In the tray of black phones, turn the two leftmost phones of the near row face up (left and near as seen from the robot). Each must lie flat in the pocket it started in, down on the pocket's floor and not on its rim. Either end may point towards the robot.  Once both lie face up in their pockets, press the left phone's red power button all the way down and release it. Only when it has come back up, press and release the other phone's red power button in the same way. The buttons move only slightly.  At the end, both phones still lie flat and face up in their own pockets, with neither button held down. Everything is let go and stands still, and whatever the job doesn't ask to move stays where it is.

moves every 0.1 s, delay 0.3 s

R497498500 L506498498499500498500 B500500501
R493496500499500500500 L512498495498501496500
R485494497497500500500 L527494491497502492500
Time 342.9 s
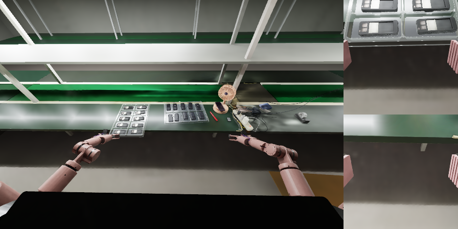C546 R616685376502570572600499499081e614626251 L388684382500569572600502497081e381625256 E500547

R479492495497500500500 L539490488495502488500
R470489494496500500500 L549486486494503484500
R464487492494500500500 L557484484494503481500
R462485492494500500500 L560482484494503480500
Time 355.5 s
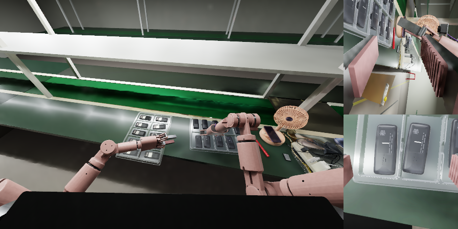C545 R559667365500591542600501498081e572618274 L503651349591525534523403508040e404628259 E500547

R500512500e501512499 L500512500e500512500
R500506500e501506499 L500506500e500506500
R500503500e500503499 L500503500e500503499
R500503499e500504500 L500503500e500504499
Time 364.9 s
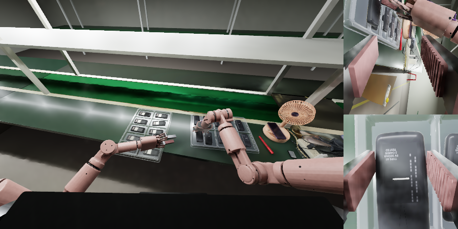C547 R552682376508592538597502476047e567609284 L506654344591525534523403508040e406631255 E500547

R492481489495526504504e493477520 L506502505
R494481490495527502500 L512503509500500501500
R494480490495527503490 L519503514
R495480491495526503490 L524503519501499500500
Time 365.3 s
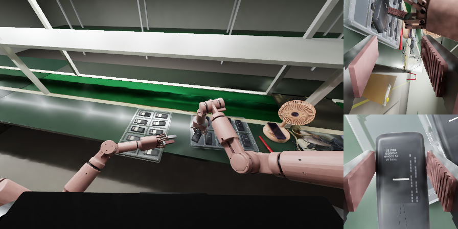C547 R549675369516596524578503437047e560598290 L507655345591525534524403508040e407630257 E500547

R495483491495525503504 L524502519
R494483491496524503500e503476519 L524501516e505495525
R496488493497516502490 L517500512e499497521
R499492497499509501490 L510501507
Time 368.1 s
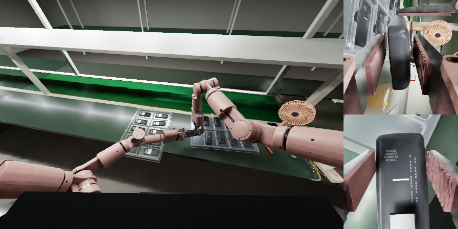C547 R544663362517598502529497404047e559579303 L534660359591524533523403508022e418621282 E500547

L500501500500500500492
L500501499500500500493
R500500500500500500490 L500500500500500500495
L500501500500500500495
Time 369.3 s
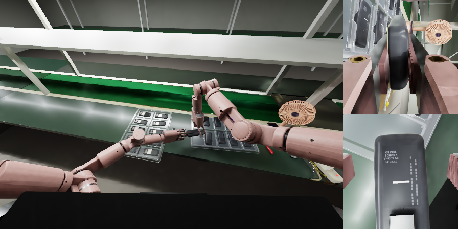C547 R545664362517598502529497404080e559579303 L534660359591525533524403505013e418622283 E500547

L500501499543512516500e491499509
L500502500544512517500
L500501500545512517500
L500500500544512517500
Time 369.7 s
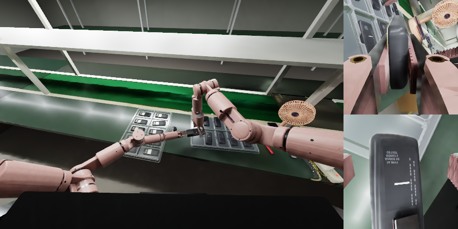C547 R545664362517598502529497404080e559579303 L534660359591524534539424448013e415621284 E500547

Re503505500 L500500500544512517500
Re504505500 L500501500545512517500
L500501500544512516500
L500500500544512516500
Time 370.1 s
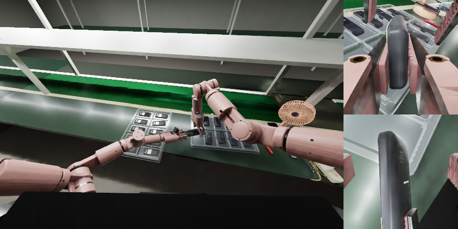C547 R544664362517599502529498404080e559580303 L534660359591524534537489408013e413621286 E500547

L500500501544512517500
L501500501544512517500
L501500500545512516500e504501497
L500500500542512515500e504501497
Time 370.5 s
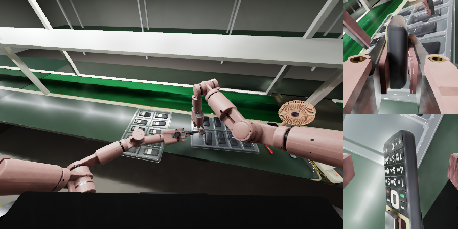C547 R545665362517598503529498404080e560580303 L534661359591524533513560421013e413621287 E500547

L500500500539511515500
L500500501528507510500
L500501500516504506500
L500500500507502503500
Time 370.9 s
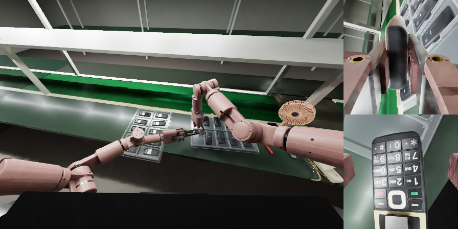C547 R544665362517598503529498404080e560580303 L533660359591524532483596477013e414621287 E500547

hold
hold
hold
hold
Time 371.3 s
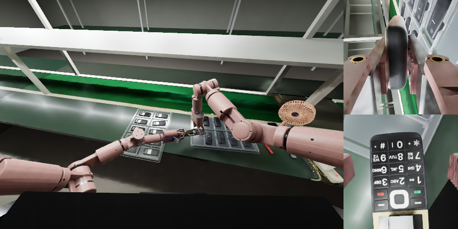C547 R545665362517598503529498404080e560580303 L534660359591524532477597491013e414621287 E500547

R496498501501496499480
R491496502503493498480
R492497501502495499487
R496499500
R499497500500499500479
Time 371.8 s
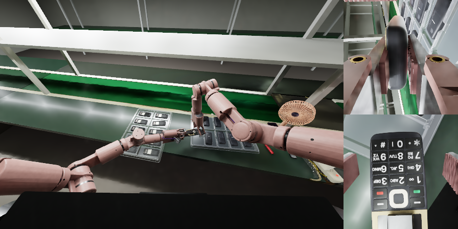C547 R543664362519598505533498406060e560580303 L534660359591524532477597491013e414621287 E500547

R500495500500500500479
R500498501500500500486
R500500501500500500492
R499500500500500500492
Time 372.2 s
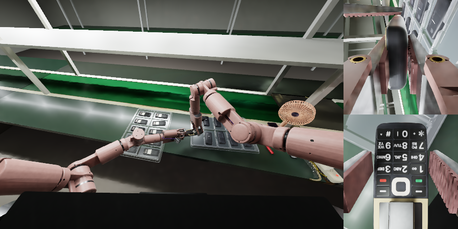C547 R542663362519598505535499406046e558580302 L534660359591524532477597491013e414621287 E500547

R499500500500500500492
hold
hold
hold
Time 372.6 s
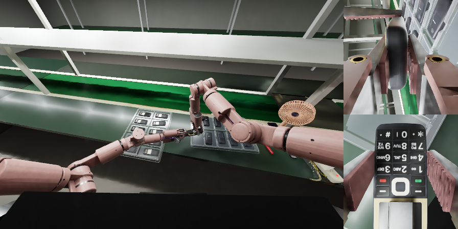C547 R542663362519598505535498406046e558579302 L534660359591524532477597491012e413621287 E500547

L499501500500500500527
L498501499500500500527
L492498497500500500519
L485497494
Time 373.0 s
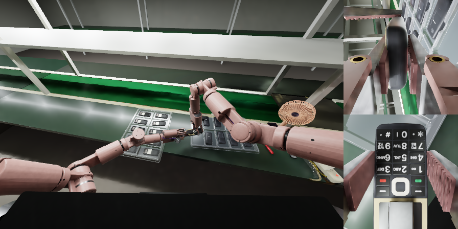C547 R542663362519598506535498406046e558579302 L534660359591524532477597492020e412621287 E500547

L477497490
L472496488
R501504501501497500490 L469496490e464507492
R501507502501494500490 L468495493e465505493
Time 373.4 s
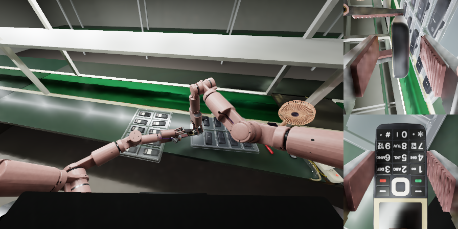C547 R542662362519598505535498406046e558580302 L528657358592524533478597492038e406623284 E500547

R504513507502485498490 L470497494500500501500
R507516512504477497490 L473497496
R508520512505475496490e514537487 L478497497500499501500
R509522514506472496490e519539487 L482498497
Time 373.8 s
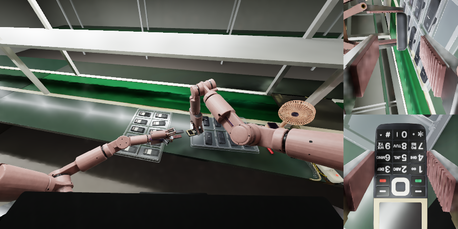C547 R543665365519598510547500412046e560585300 L515655354592524532477597492038e393626280 E500547

R513522516506471495490 L490500498
R514523515506473495490 L496501499
R512522515505472496490
R511522514505471496490
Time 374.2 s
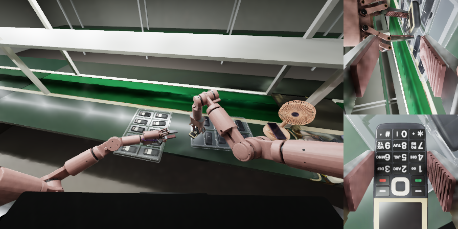C547 R547673371517595527580503440046e566599294 L507654353591525533476597493038e387627277 E500547

R510519512505477496490
R508517509503482497490
R505514504501489498490
R503512499500497499490
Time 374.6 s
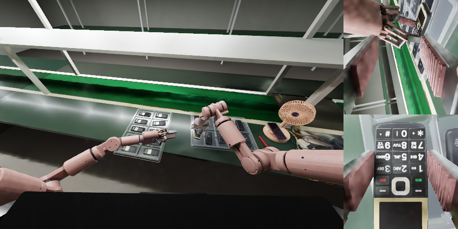C547 R551681378508591540598501479046e576610290 L507653353591525533476597493038e387627276 E500547

R501509499
R501506500
R501503500
hold
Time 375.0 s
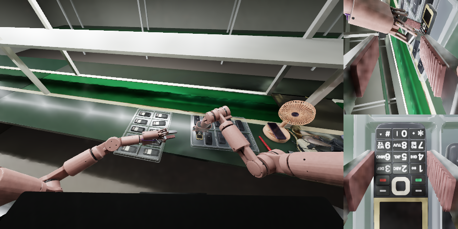C547 R552686379506591542599499488046e580613289 L507653353591525533476597492038e387627276 E500547

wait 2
R499504498
R497506497
R498508497
R500509497
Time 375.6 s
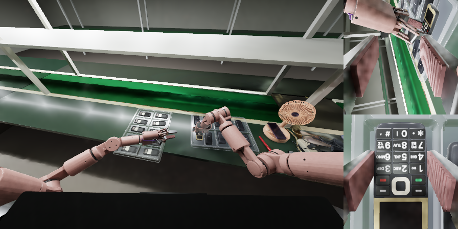C547 R552687379506591542599499489046e581613288 L507653353591525533476597492038e387627276 E500547

R501509498500501500490
R501509500
R500508500
R500506500
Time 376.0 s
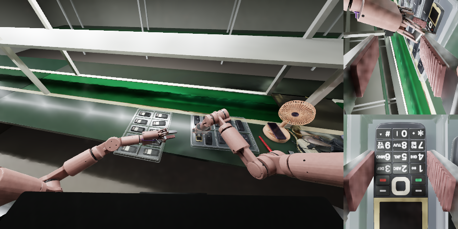C547 R552690378506590542599499488046e581614288 L507653353591525533476597492038e387627276 E500547

R500503500
hold
R500500502500501500514
R500499503501501500509
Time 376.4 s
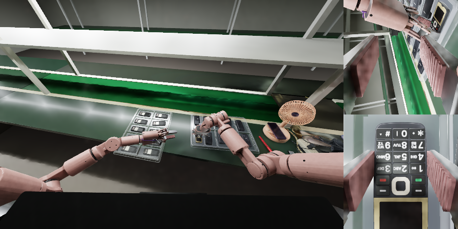C547 R552693378506591542599499488046e580614288 L507653353591525533476597492038e387627276 E500547

R500500502500500500506
hold
hold
hold
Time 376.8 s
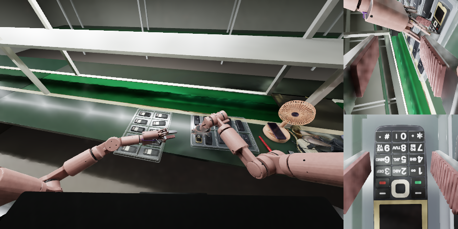C547 R553693379507591542599499487055e580613288 L507653353591525533476597492038e387627276 E500547

hold
R499497499
R500493498
R502488499
R504484501
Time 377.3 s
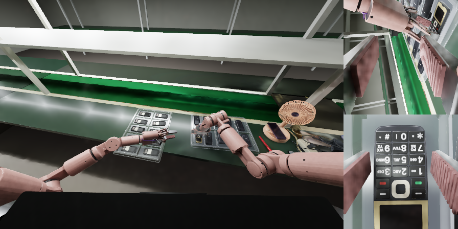C547 R553692379506590542599499487055e580613288 L507653353591525533476597492038e387627276 E500547

R514489506
R523495510
R534499515
R540501519500499501500
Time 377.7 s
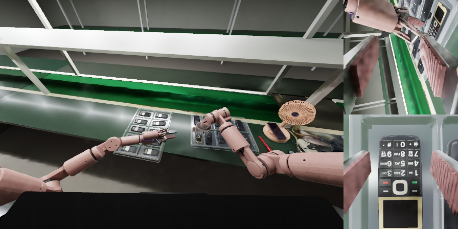C547 R554686380506590542599499488055e582614289 L507653353591525533476597492038e387627276 E500547

R536503515
R530505511
R516507506
R506507501
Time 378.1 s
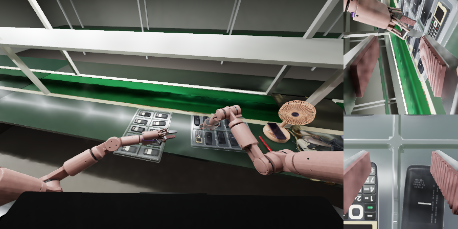C547 R570686386505591542599500488055e590615291 L507653353591525533476597492038e387627276 E500547

R501506499
R500505500
R500503500
hold
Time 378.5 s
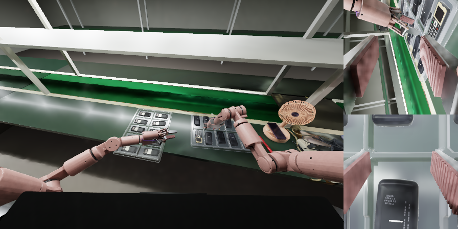C547 R574688388505590542599500488055e593615292 L507653353591525533476597492038e387627276 E500547

hold
hold
R499501500500500500483
R499501499500500500483
R498503498500500500489
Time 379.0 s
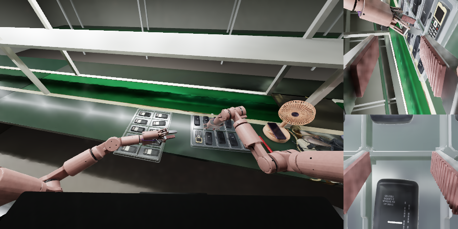C547 R574689388505591542599500488055e593615292 L507653353591525533476597492038e387627276 E500547

R497506498
R498506498
R498506498
R499504497
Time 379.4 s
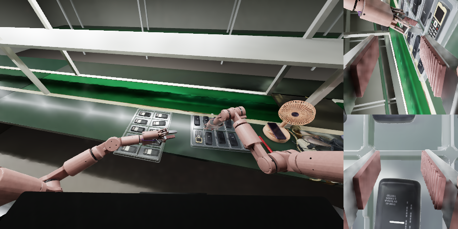C547 R573690387505590542599500489038e593615292 L507653353591525533476597492038e387627276 E500547

R499501495
R499500493
R499501492
R503501495
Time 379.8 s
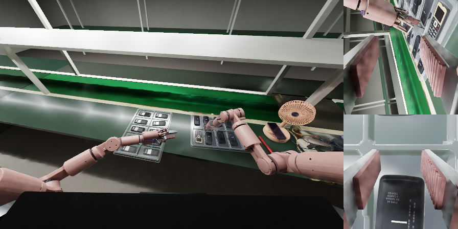C547 R573691386505590543599500489038e593616291 L507653353591525533476597492038e387627276 E500547

R507501497
R506500497
R505500497
R503500500
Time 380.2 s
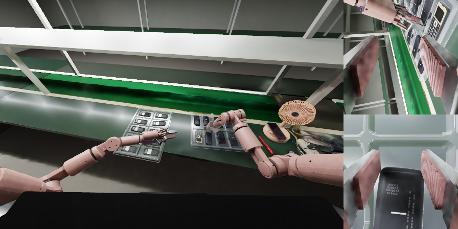C547 R573691384504590543599501489038e594617289 L507653353591525533476597492038e387627276 E500547

R501500503
R500500505
R500500506
R500501504500500500519
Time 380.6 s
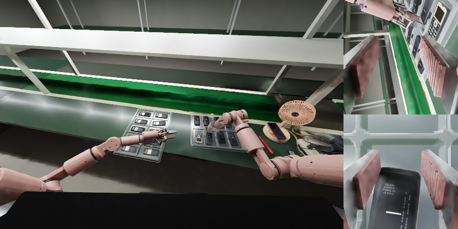C547 R575691384504590543599501488038e595618288 L507653353591525533476597492038e387627276 E500547

R500503502500500500519
R499504501500500500512
R498504500
R499503500
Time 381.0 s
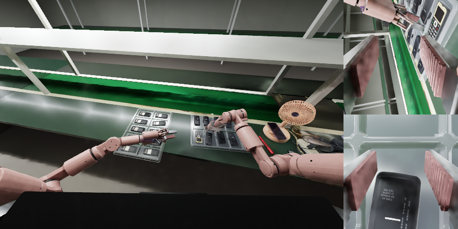C547 R575692385504591542599500488055e594617290 L507653353591525533476597492038e387627276 E500547

hold
hold
hold
R499501495
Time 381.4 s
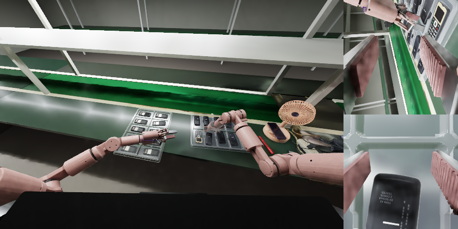C547 R575693385505591542599500488056e594617290 L507653353591525533476597492038e387627276 E500547

R499503490500502500500
R500504486500504500500
R499503484500504500500
R499503484500504500500
R499502484500504500500
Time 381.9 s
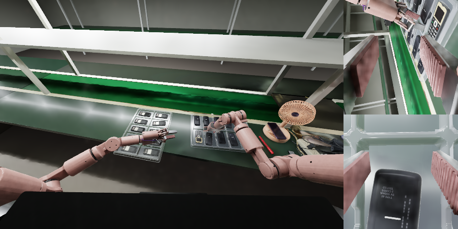C547 R575693383506590542599500485056e594618287 L507653353591525533476597492038e387627276 E500547

R499502488500503500500
R499502493
R500501496499501500483
R500499498499501500483
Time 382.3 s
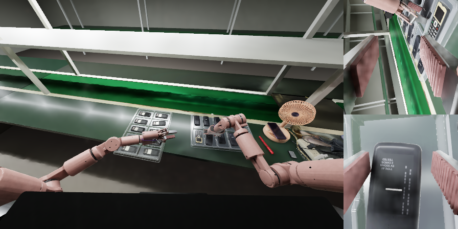C547 R574693376508590542598500480056e593621282 L507653353591525533476597492038e387627276 E500547

R499499500500500500489
R500500500500500500492
R500500500500500500492
R500501500500500500492
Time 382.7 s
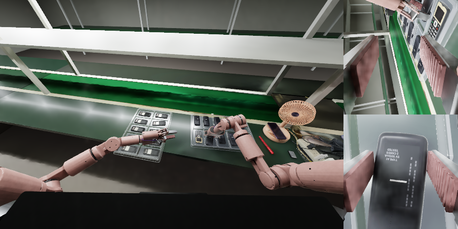C547 R574694375509591541598500479049e592621282 L507653353591525533476597492038e387627276 E500547

R501496502
R501491504
R499485504501501500490
R497481503501502500490
R489480498498510502490
R481478492496517504490
